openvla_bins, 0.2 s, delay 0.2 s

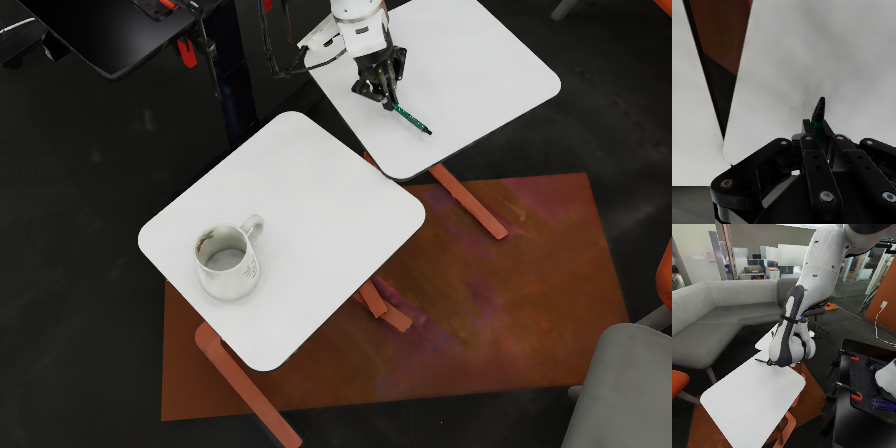R 100 -228 1273, 30 62 72, 65 -69 33, 10. Camera 1076, 0 -45 -89

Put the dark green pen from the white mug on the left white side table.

128 128 129 128 128 129 1
